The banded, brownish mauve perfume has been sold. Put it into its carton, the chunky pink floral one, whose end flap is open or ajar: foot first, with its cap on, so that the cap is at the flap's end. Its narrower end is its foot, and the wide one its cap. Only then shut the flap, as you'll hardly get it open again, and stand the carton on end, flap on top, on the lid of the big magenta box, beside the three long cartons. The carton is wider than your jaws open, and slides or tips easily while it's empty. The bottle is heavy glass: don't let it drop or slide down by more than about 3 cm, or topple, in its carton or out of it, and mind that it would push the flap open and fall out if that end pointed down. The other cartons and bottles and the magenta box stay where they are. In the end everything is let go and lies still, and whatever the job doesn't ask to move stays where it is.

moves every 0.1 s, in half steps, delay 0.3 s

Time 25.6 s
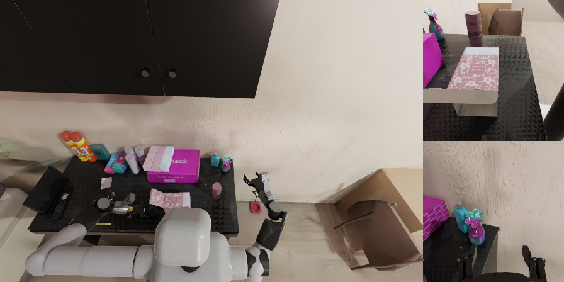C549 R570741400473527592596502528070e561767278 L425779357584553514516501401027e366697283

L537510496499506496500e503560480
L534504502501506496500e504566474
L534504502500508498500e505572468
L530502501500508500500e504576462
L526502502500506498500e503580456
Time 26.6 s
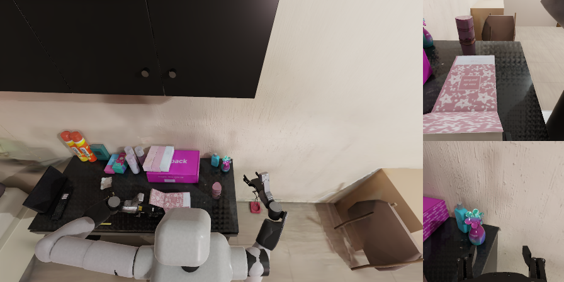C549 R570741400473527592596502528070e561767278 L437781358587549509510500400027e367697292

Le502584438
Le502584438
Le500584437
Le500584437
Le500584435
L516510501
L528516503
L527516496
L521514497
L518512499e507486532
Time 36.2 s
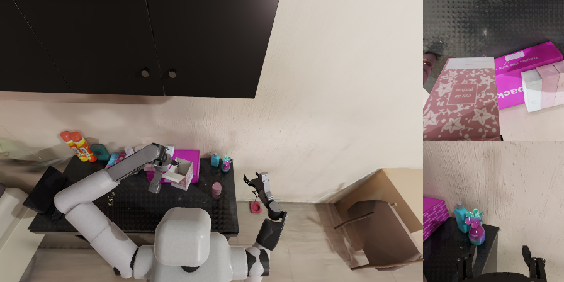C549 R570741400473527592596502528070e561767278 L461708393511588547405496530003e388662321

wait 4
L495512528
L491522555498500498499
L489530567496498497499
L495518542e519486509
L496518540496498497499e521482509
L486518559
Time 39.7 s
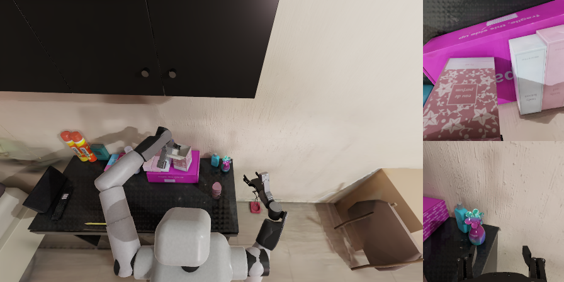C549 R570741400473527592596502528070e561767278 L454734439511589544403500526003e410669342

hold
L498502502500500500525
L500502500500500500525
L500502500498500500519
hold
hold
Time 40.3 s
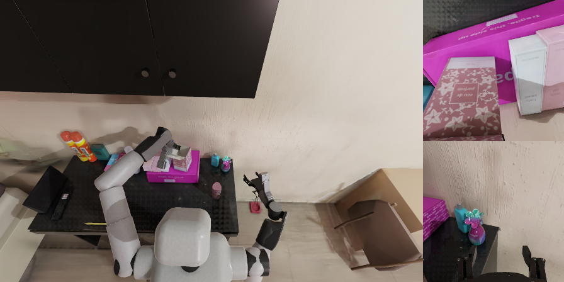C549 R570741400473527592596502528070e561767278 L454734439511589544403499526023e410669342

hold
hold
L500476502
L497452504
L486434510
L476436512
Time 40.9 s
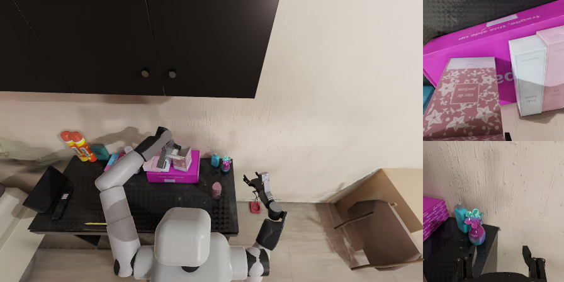C549 R570741400473527592596502528070e561767278 L454734439511590542403500526026e411669342

L480460511e509478493
L495484505e507482495
L496496501
L498498502
hold
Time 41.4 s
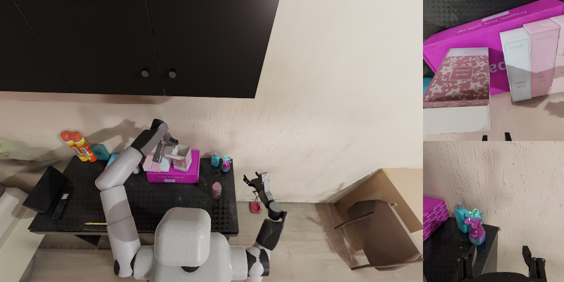C549 R570741400473527592596502528070e561767278 L451723441512590543403500526026e413665341

hold
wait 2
R483504495497490495500 L476492486505508497474
R467508491493480493500 L452482472509516493474
R467510489491480492500 L446478469508514491485
R467512489491478492500 L453480466508516491500e441482450
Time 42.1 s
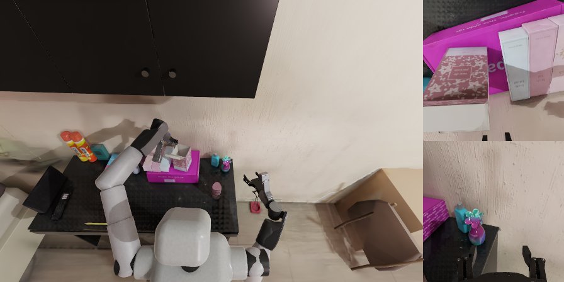C549 R569741400471528591595501530070e563767278 L449723440513589544404499529016e410664339

R461512488491476490500 L451480464510520491500e444480444
R471510491493480491500 L444484469507514497500
R463510488491478490500 L453486464507516493500
R454510486489472490500 L459486455510524489500
R450510486488468488500e577464515 L457490450512526490500
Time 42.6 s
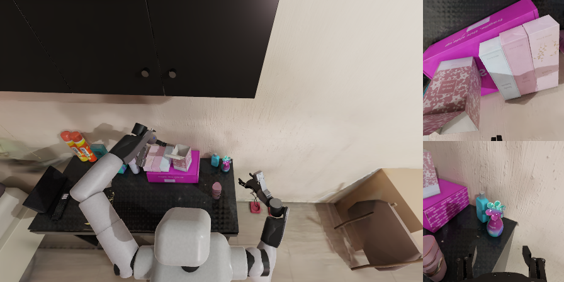C549 R560744397456537582588497548070e574763279 L435718432525585547410503542000e395663327

R452512486488468486500e580456517 L468494450512526490500
R454516484488468484500 L482500446512526490500
R450514482488468488500 L486502447512526490500
R452512484490468488500 L500508447512528488500
R452512486490468488500e567440539 L508512449512528488500
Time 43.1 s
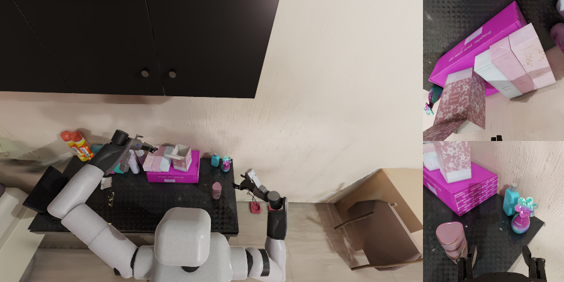C549 R547747392440550563571496570070e589756283 L427716420542577548422504563000e382666315

R456510487490470488500e564434541 L525520447510526489500
R469514489490476484500 L532520455510522491500e474544473
R471506491493480491500 L530518462507520493500e481540481
R477502494495484493500 L529514472507516493500
R482502497497488495500e529456521 L526512478505512495500
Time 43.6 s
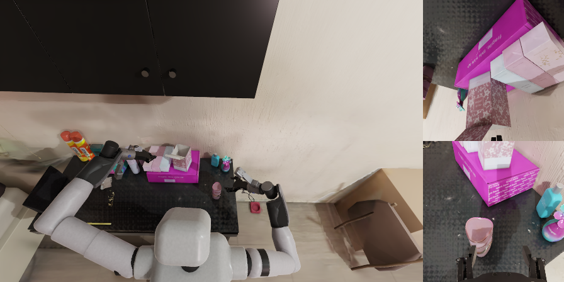C549 R535750388432561540549498587070e601744291 L430720408559568543440502580000e375673305

R486502498499490496500e532454515 L521510481503508496500
R496506497497492493500 L516508486503506496500
R494502499497494495500 L512506488505506497500
R494500501 L510506489502506498500
R494502499500496498500e515474507 L510504491
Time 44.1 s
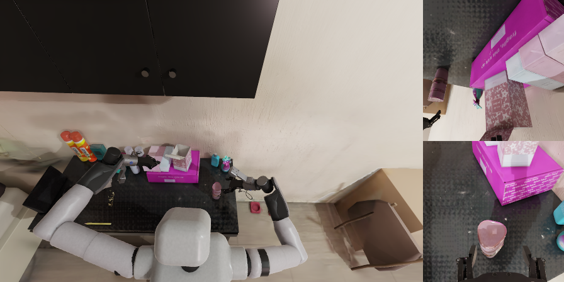C549 R530751386430565530539499592070e606736297 L436723403566564539448501586000e372678303

R494502497498496498500e517470507 L509504493502504498500
R500504500499496496500 L510506491
R496500499498496498500 L508506491502504498500
L505504495
Re508484501 L502502498
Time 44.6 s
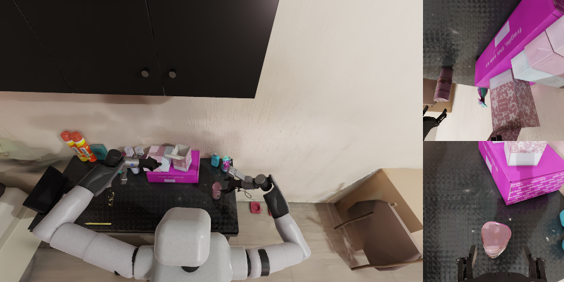C549 R528752386430566527536500593070e608732300 L438724401568562538451500587000e371679302

Re508486499
R504502503
hold
hold
hold
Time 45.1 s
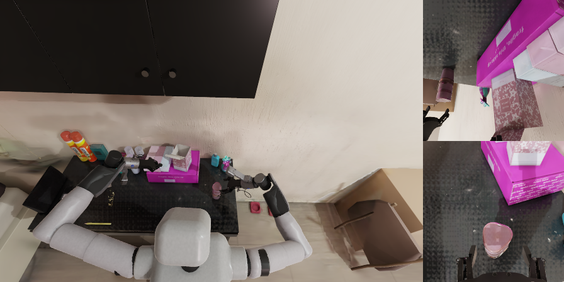C549 R528752386430567526535500594070e609731301 L439724400569562538453499588000e371680302

hold
R481516503
R466528507
R463530504
R477516502
R483514503
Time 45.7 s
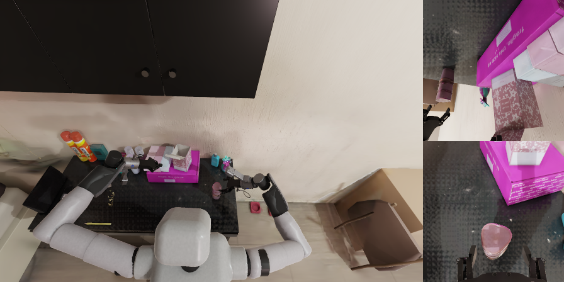C549 R525754387430567526535500594070e607732302 L439724400569562537453500588000e371680302

R485516508
R483518505
R489510504e499498506
R491508503e501496504
R493508503
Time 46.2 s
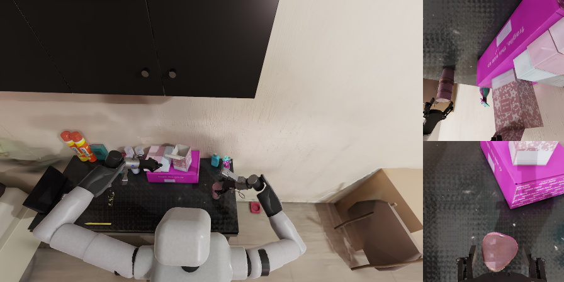C549 R520759388430567526535500594070e605735304 L439724400569562537453500588000e371680302

R491510503
R491510505
R491510505
R491508505
R495504503500500500460
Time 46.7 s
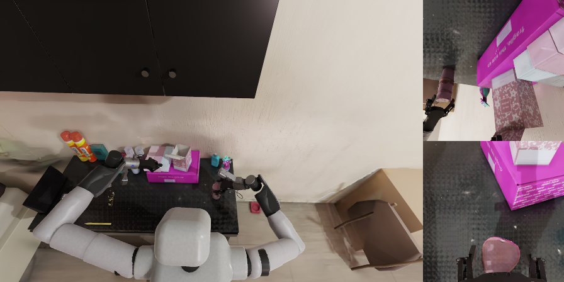C549 R517761388430567526535500594070e604736305 L439724400569562537453500588000e371680302

R500502502500500500460
R500500500500500500460
R500500500500500500460
R500500500500500500460
R500500500500500500460
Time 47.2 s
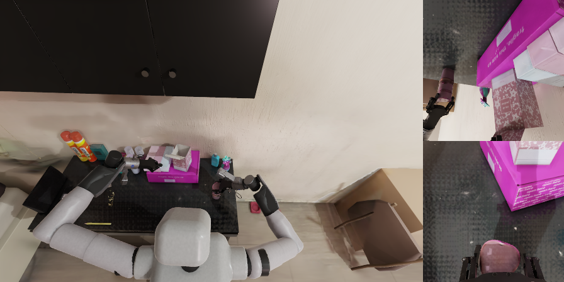C549 R517762389430567526535500594056e603736306 L439724400569562537453500588000e371680302

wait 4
R495468505
R490436511
R470416536505500507490
R453418553506500513490
R443418564502500514490
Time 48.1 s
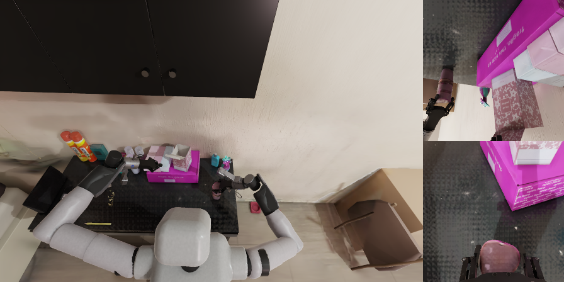C549 R516757390431568525535502594056e601736309 L439724400569562537453500588000e371680302

R440412569502498514490
R444402568504498511490
R450400561503500509490
R455400553503500507490
R457402550503500507490e468436560
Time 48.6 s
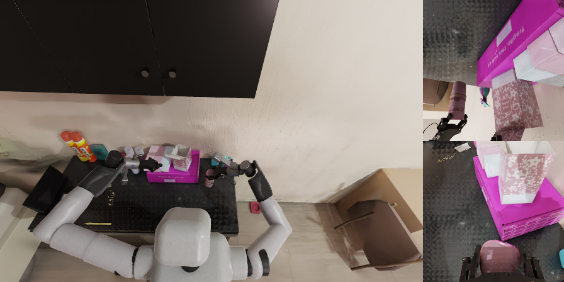C549 R504738404424560526535504594056e592731325 L439724400569562537453500588000e371680302

R460398546e471426556
R464394547
R460388546504498503490
R460388546
R456398544503500505490
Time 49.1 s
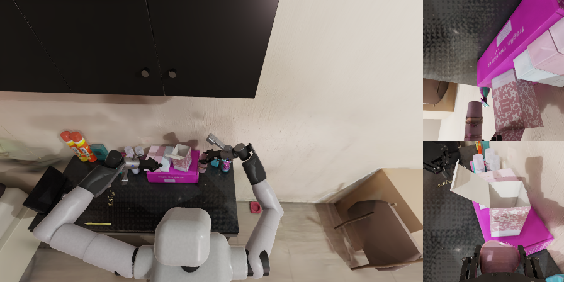C549 R494716416422557526535506593056e582718340 L439724400569562537453500588000e371680302

R450406543
R442436535e447426524
R436456530e448438518
R445474525
R452484521
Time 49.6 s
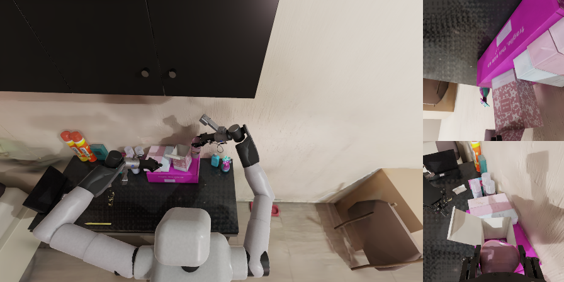C549 R482695427420555526535506594056e568701350 L439724400569562537453500588000e371680302

R457492515
R464496510
R472496508
R479494507
R483494507
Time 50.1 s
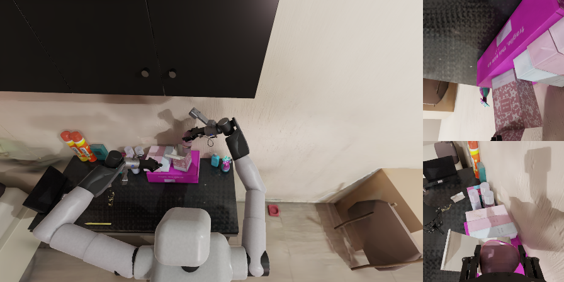C549 R471693432421555526535506594056e558693353 L439724400569562537453500588000e371680302

R483494505
R485494504e496484499
R487494504e498484500
R491496507
R491496505
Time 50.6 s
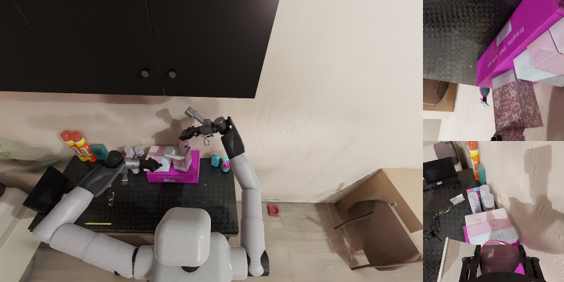C549 R466693434420555526534506594056e553691353 L439724400569562537453500588000e371680302

R492494499
R498492500
R498492502
R498492500
R498496498
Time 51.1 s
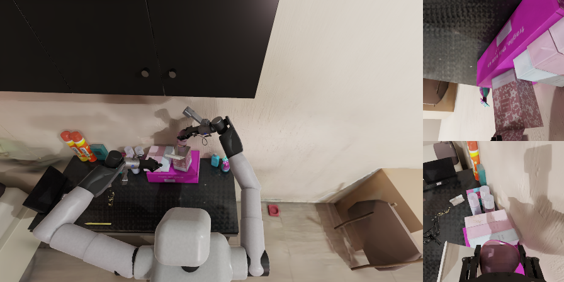C549 R465693434421555526535506594056e552689353 L439724400569562537453500588000e371680302

hold
hold
hold
hold
hold
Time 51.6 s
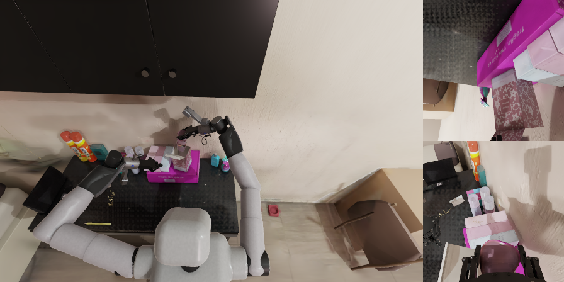C549 R465692434421555526535505594056e552689353 L439724400569562537453500588000e371680302

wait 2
R492526499498500498490
R485554495497500493490
R481574493496498489490
R479578493496498487490
R481578495496498487490
R482576497496498487490
R488550498497498491490
R490542498499500494490
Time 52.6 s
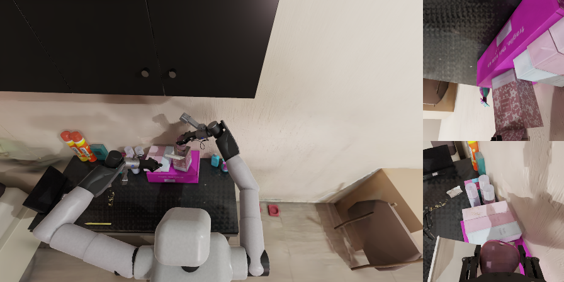C549 R461708434425562525535505593056e550694353 L439724400569562537453500588000e371680302

R492542499499500494490
R490544496497498493490
R492526497
R494522497
R496522497
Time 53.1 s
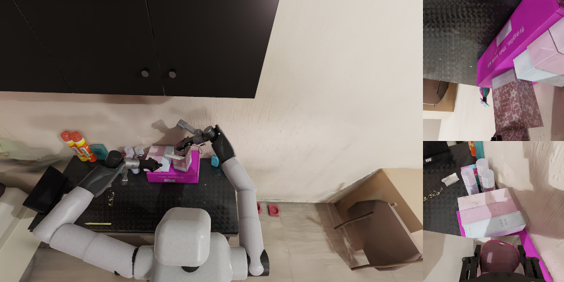C549 R460719434429566523535505593056e548697353 L439724400569562537453500588000e371680302

R498522498501498496490
R500518500
R498516500
R496514497
R494514497
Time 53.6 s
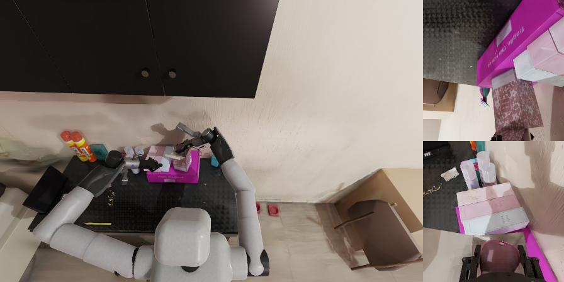C549 R459724434430568522535505594056e547699353 L439724400569562537453500588000e371680302

R496514497
R498510500e506494501
R500506500e504492501
R506502503
hold
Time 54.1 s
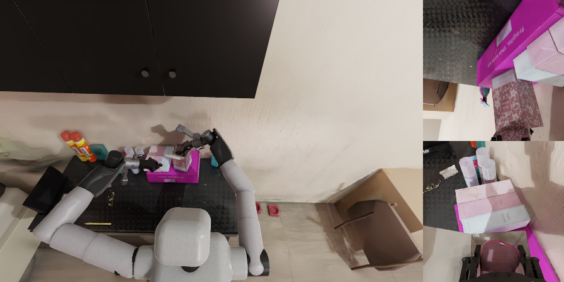C549 R458727433429567521534506594056e547700353 L439724400569562537453500588000e371680302

hold
R500504500
R500510500
R500514500
R500514500
R500514498
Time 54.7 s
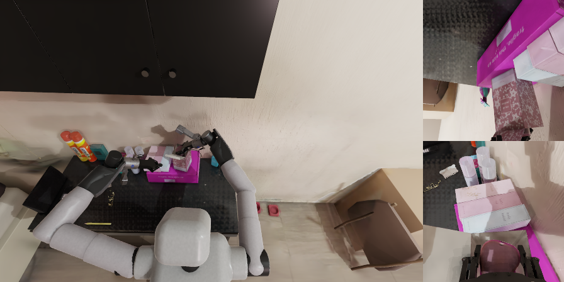C549 R459728433430568522534505594056e548700353 L439724400569562537453500588000e371680302

R500516498
R500516498
R500516500
R500518498
R500500500
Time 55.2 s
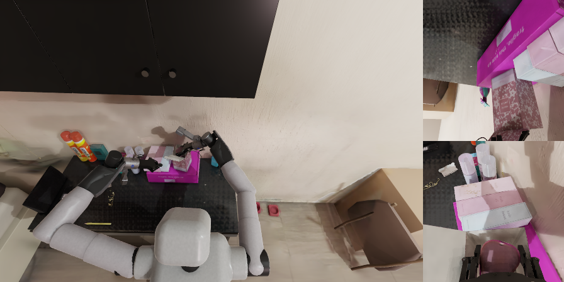C549 R459730433430568522534505594056e549701353 L439724400569562537453500588000e371680302

R500500500500500500490
hold
hold
hold
hold
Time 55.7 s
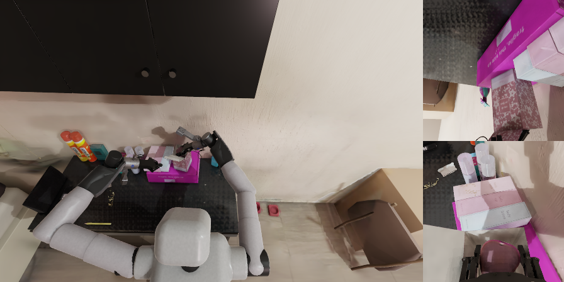C549 R459731433430567523535504594056e549702353 L439724400569562537453500588000e371680302

R498500500500500500514
R498498500500500500510
R498498500500500500508
R500498500500500500508
R500476500500500500508
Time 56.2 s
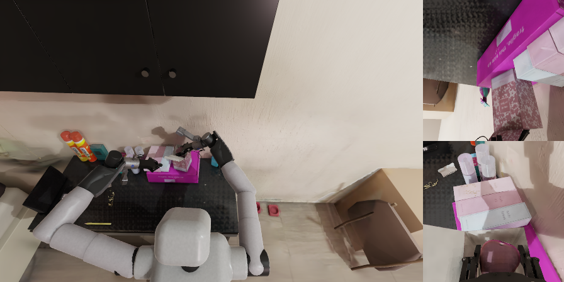C549 R459731433430567523535504594057e549701353 L439724400569562537453500588000e371680302

R502452500500500500507
R525442496502500500513
R549448488502500500513
R567460487500500500513
R572468483500500500513
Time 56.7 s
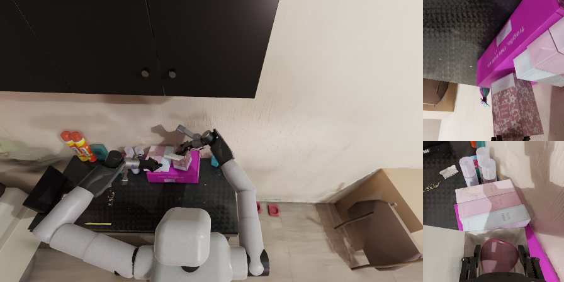C549 R460724432430567522534504594057e551699353 L439724400569562537453500588000e371680302

R561474486502502500513
R561476486502502500513
R561478484500500502513
R559480485500500502513
R538488492500502500513
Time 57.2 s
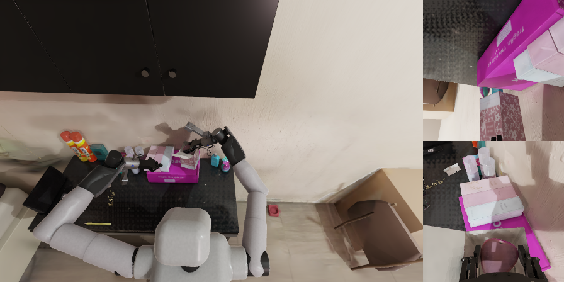C549 R475717428430568523534504594057e564698351 L439724400569562537453500588000e371680302

R528490492500500500513
R528488490500500500513
R532486493500500500513
R525488494500500500513e526482490
R521490497500500500513e522482491
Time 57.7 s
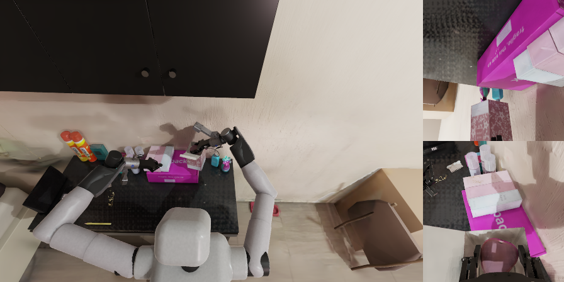C549 R485714425430567523534504594057e573698349 L439724400569562537453500588000e371680302

R520494499502502498513
R516494499500502500513
R515494496500500500513
R515494496500500500513
R514494498500500500513
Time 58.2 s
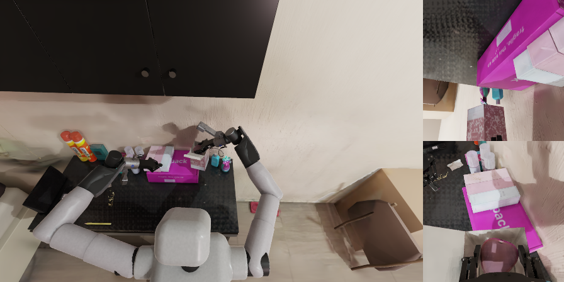C549 R489712424430567523534504594057e577695347 L439724400569562537453500588000e371680302

R510496500500500500513e513484494
R506496501500502500513e509486495
R508498503502502498513
R504498501500500500513
R504498503500500500513
